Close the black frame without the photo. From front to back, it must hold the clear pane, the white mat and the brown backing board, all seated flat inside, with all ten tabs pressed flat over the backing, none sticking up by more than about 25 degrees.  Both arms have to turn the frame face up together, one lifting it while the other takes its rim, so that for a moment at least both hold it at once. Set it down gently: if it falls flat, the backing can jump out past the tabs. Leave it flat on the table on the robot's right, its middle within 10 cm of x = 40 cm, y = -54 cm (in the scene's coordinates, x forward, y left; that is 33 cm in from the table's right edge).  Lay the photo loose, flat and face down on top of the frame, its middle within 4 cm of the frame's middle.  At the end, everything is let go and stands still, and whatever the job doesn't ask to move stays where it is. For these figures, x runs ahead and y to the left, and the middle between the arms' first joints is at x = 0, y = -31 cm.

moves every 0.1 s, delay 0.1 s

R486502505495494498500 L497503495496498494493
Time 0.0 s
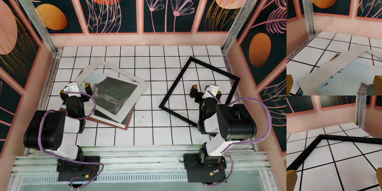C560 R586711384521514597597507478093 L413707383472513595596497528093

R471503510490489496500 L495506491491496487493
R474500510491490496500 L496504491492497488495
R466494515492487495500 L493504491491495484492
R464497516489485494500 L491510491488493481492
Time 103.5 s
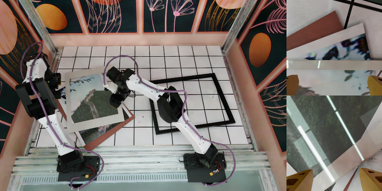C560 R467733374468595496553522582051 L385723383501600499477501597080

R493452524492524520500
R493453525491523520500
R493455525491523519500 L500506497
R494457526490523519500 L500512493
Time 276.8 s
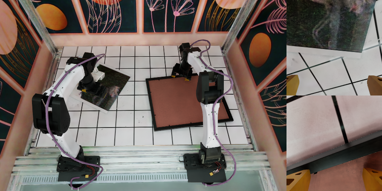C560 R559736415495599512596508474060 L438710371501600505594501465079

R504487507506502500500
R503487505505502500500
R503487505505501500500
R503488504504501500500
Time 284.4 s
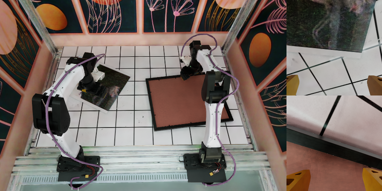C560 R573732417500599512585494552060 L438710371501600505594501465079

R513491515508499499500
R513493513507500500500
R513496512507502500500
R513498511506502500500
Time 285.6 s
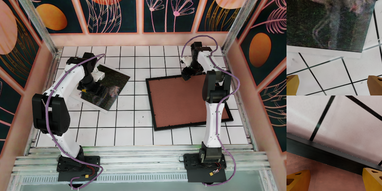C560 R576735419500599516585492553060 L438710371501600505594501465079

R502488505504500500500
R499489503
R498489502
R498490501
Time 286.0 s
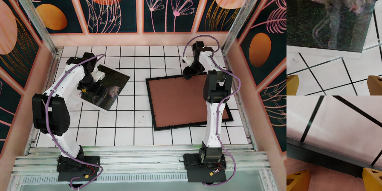C560 R577735420500599517585491552060 L438710371501600505594501465079

R498490501
R499490501
R499493501
R499497500
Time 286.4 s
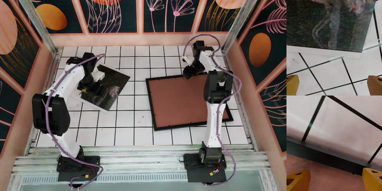C560 R577732421500598519585490552060 L438710371501600505594501465079

hold
R499502499
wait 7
R499506500498500500500
R498509501
R497512502
R498514502497500500500
R498517500496500500500
R498520498495500500500
R497522498495500500500
R497522498495500500500
R498522499495500500500
R498522499495500500500
R497522499495500500500
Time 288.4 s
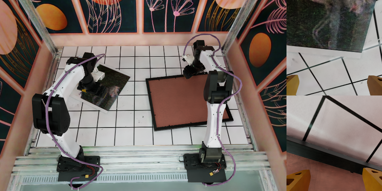C560 R577733420500598519585490552060 L438710371501600505594501465079

R497520499495500500500
R498519499495500500500
R498517498496500500500
R498510497497500500500
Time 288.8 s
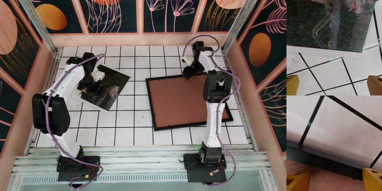C560 R577735421500598518585490552060 L438710371501600505594501465079

R498509496497500500500
R498509496
R498508496
R498508496
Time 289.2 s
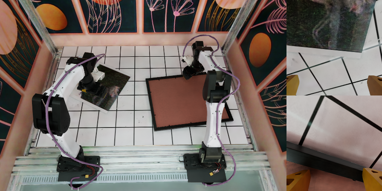C560 R577735421501598517585490552060 L438710371501600505594501465079

R498508496
R498508496
R497502497499500501500
R497496498500500501500
R496490499502499501500
R495484500503499501500
R495484499503499501500
R495484499503499501500
R495484500503499501500
R495484500503499501500
R497484499503500501500
R500485500503500501500
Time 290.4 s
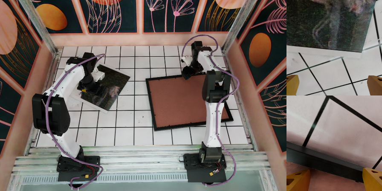C560 R576735421501598517584490553060 L438710371501600505594501465079

R500485499
R501486501503500501500
R501486502503501500500
R501489503
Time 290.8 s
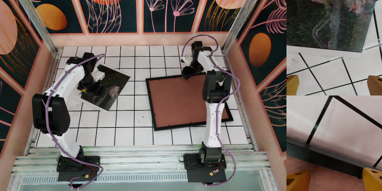C560 R575733420500598518584490553060 L438710371501600505594501465079

R501494502
R501498501
hold
hold
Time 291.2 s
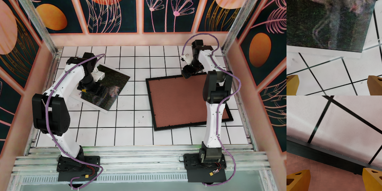C560 R575732421500598519584489553060 L438710371501600505594501465079

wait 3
R501500502
R501500502
R501500502
R501500502
R501500502
hold
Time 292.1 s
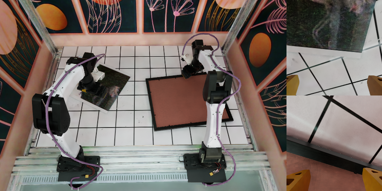C560 R575731421500598520584489553060 L438710371501600505594501465079

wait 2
R501502500
R500507500
R500511500498499500500
R500514500
R500514500
R500518498496499500500
R500520497496499500500
R500523496495499500500
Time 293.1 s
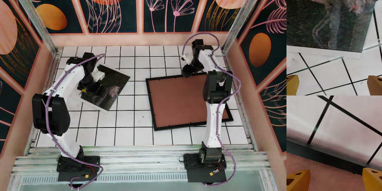C560 R575731421500598520584489553060 L438710371501600505594501465079

R500526494494499500500
R500526494494499500500
R500526494494500500500
R500524494494499500500
R500523495494499500500
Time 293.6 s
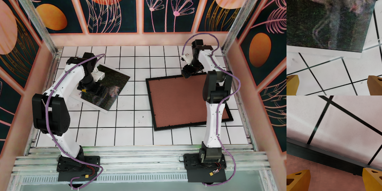C560 R575732421500598520584489553060 L438710371501600505594501465079

R500523495494499500500
R500522495495500500500
R500518494495500500500
R500510496
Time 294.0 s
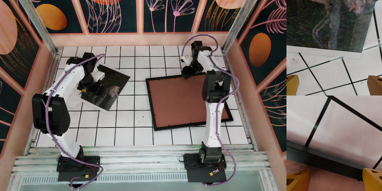C560 R575735421500599517584491553060 L438710371501600505594501465079

R500508496
R500508496
R500509495497506500500
R500511493497512501500
R499512491496518501500
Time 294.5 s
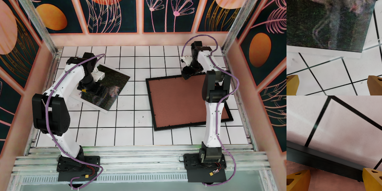C560 R575735421500599517586491551060 L438710371501600505594501465079

R498514489495521501500
R498516487495523501500
R498517486495525502500
R498519486495526502500
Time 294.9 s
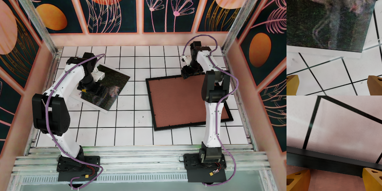C560 R575735420504599516593491537060 L438710371501600505594501465079

R497520486494528503500
R497522485494524504500
R497524486493517504500
R496529483491511505500
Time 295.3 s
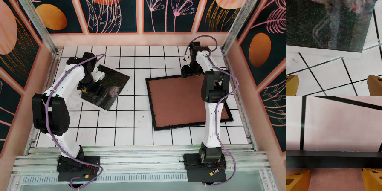C560 R575736418505599514598492519060 L438710371501600505594501465079

R495534479489508507500
R494539476487506508500
R491544472485505510500
R491544471485506510500
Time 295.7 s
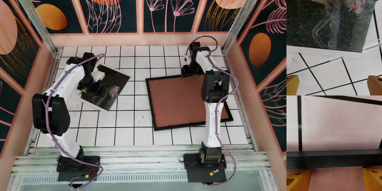C560 R575736418505599513599493515060 L438710371501600505594501465079

R491544471485507510500
R491543471485507510500
R491543471486507509500
R491543471486507508500
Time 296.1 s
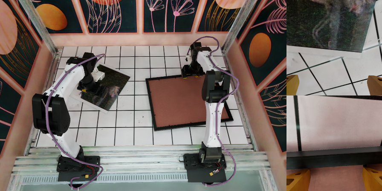C560 R575736417501599512600498509060 L438710371501600505594501465079

R493542472486507506500
R494541473487505505500
R494540473486505505500
R495520484493503504500
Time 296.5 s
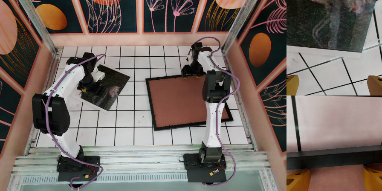C560 R575736417500599512600499508060 L438710371501600505594501465079

R496499494499501502500
R498481503505500501500
R500461513511498499500
R500455506508496500500
R498448499505494501500
R496434486507494501505
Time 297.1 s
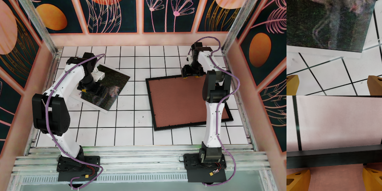C560 R576734417500599512600499509060 L438710371501600505594501465079

R494425473508495501505
R494433475509496502508
R492428471511497502506
R489430466511498502500
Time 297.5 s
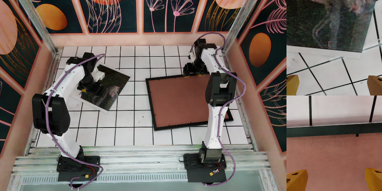C560 R576720410500599515599498512070 L438710371501600505594501465079

R487429456511498502506
R485422454513498503506
R488437468512499503509
R489440466511500503506
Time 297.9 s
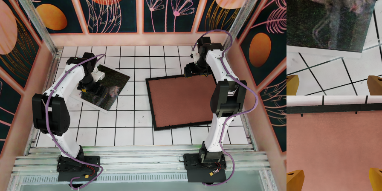C560 R573703398499598522599498514078 L438710371501600505594501465079

R489444461509501503500
R487439450508501503506
R487429446511501503506
R491443459510501503509
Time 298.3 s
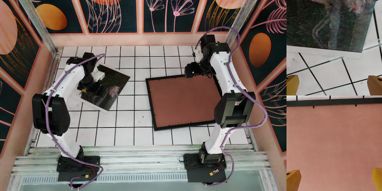C560 R570690387498596527599498514087 L438710371501600505594501465079

R493446458509501502506
R493447456508501502500
R493455466508501502500
R495459476510501502500
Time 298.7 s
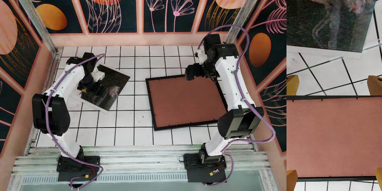C560 R568679377497596528599499514092 L438710371501600505594501465079

R499470486509502502500
R499478492507501501500
R499479494508501501500
R498479496509501501500
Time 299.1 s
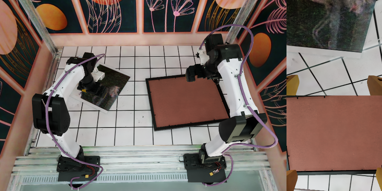C560 R568677374497596529599500513092 L438710371501600505594501465079

R499480496508501501500
R500484497507501501500
R501490500504500500500
R501498502
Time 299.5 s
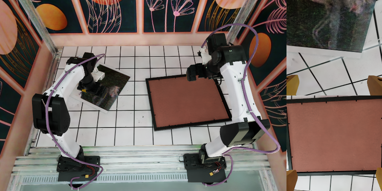C560 R568671372495593535599500513092 L438710371501600505594501465079

R500502503
R500503503
R500503503
R500503503
R500503503
R500503502
R500503502
R500503502
R500503502
R500502502
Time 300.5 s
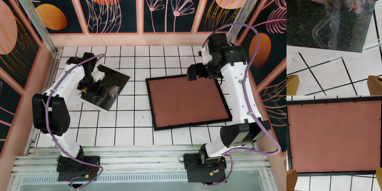C560 R568671372496593535599500513092 L438710371501600505594501465079

R500502502
hold
hold
hold
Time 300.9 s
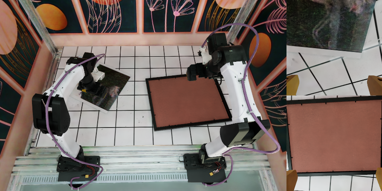C560 R568672373496594535599500513092 L438710371501600505594501465079

R506513494498503500495
R511525488494506500495
R516534482492508499500
R520532478493510499494
R522527478495512499494
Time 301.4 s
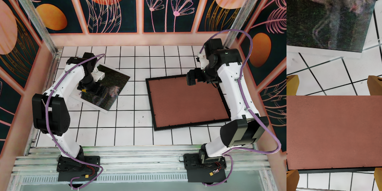C560 R570683369498597524600499510085 L438710371501600505594501465079

R521525478495512500500
R521527479495512500494
R521531478494513499494
R520531477494513499500
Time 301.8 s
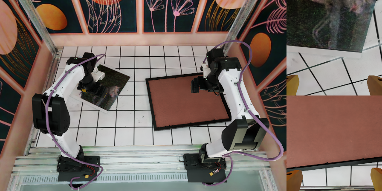C560 R576694363501599516600498501077 L438710371501600505594501465079

R519530478494512499495
R520530478494513499495
R520529478494512499500
R520530477493512499494
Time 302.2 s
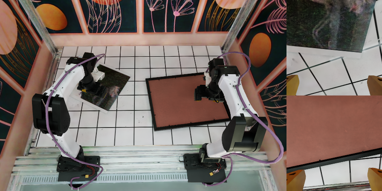C560 R582706357504600506600497491072 L438710371501600505594501465079

R520531477493512498494
R519531476492512498500
R519533476492512498495
R517531478492511498495
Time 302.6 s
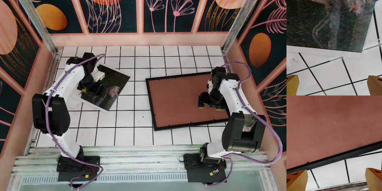C560 R587716352505600499598495482065 L438710371501600505594501465079

R515530480492510499500
R512525483492509499500
R509521485493508499500
R507518486494506499500
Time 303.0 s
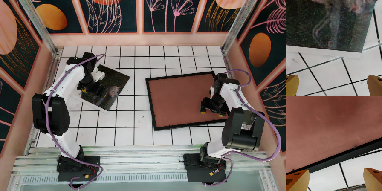C560 R591724349506600493597492476062 L438710371501600505594501465079

R505516486495506500500
R505515485495505500500
R504512486495505500500
R503511487495504500500
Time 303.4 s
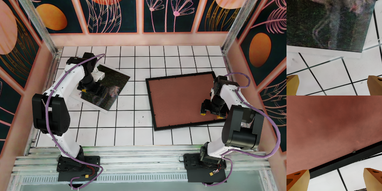C560 R592727348507600493596492474062 L438710371501600505594501465079

R502512487495504500500
R501513486495504500500
R501512486495504500500
R501509487495504500500
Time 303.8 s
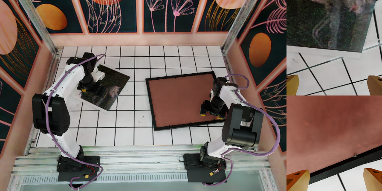C560 R592730348507599492596492474062 L438710371501600505594501465079

R501506487495504500500
R501504487495504500500
R501504486495504501500
R500504485494504501500
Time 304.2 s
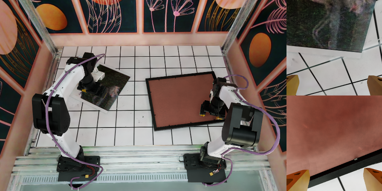C560 R592731348507600493596491474062 L438710371501600505594501465079

R500504485494504501500
R500503486495503501500
R499501488495502500500
R499500491496501500500
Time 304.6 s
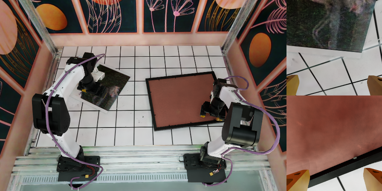C560 R593732346506599491595491472062 L438710371501600505594501465079

R499499494
R499499495
R499499497
hold
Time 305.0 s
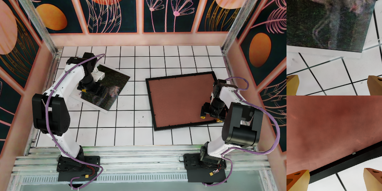C560 R593732345506599488595490471062 L438710371501600505594501465079

hold
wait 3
R500503503499499501500
R499506504497499501500
R499508505496499501500
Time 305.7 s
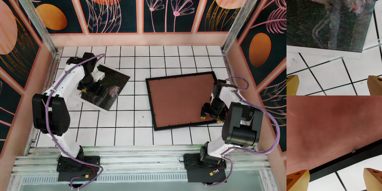C560 R593733344506599485595490471062 L438710371501600505594501465079

R499506507497499501500
R500504509
R499504510500499501500
R499503510
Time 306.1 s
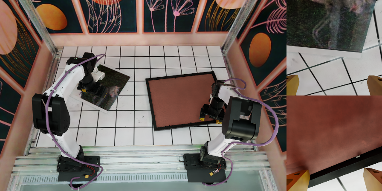C560 R592735343505598480595490472062 L438710371501600505594501465079

R499502510
R499502510
R499502510
R499502510
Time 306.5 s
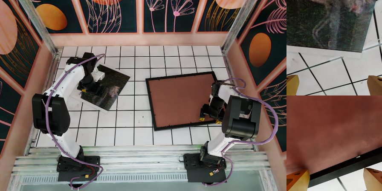C560 R592735343505598479595489472062 L438710371501600505594501465079

R499502510
R499502510503499501500
R499502510503499501500
R499502510503499500500
R499497511506499500500
R499492511508499499500
R499487512510498498500
R499483513513498498500
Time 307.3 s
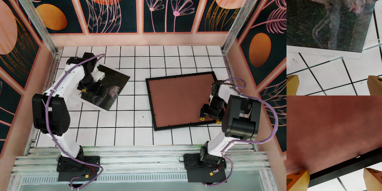C560 R592735343505598479596489472062 L438710371501600505594501465079

R500484512512498498500
R500488510509499499500
R499494508506499499500
R499495507505499499500
